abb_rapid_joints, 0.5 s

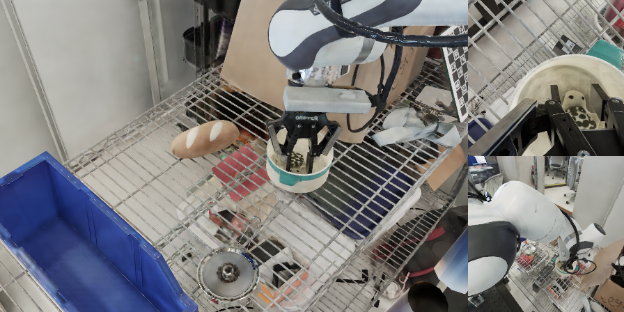R joints -5 58 -2 -76 19 118 19, 664 -21 32, -22 29 -93, 62 78 10, 38. Camera 293 483 718, 50 -46 -73, -68 -74 0
MoveAbsJ [-5.2,58.4,-2.4,-76.2,19.1,117.8,18.8], vmax, fine, tool0;
g_MoveTo 38.4;

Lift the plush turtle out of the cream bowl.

MoveAbsJ [-5.3,59.7,-1.9,-76.1,19.6,120.3,17.6], vmax, fine, tool0;
g_MoveTo 38.6;
